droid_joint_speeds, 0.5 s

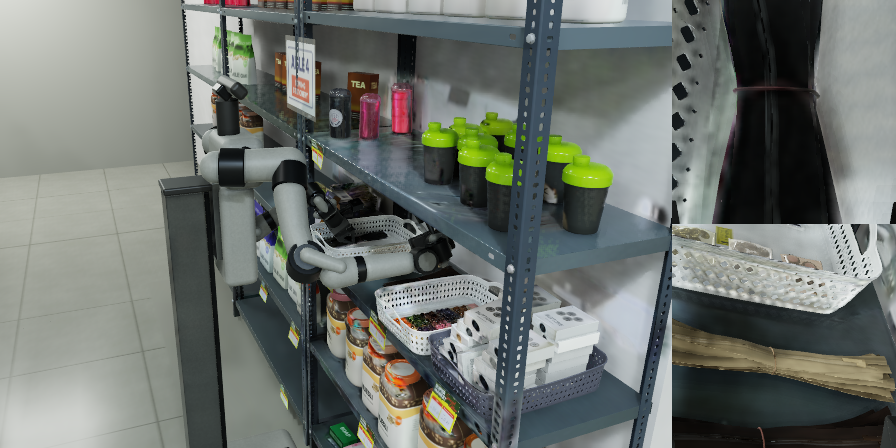R joints 2 45 13 -100 26 -16 -88, 464 -224 174, 16 94 -30, 95 -6 30, 64. L joints 24 6 -10 -141 -23 80 0, 422 220 38, 60 25 -76, 6 -96 -26, 65. Camera -354 -1634 815, 35 87 -34, 93 -37 0

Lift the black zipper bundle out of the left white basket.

[0.00, 0.00, 0.00, 0.00, 0.00, 0.00, 0.00, 0.28, -0.04, -0.08, 0.21, 0.07, 0.15, 0.05, -0.22, 0.38]
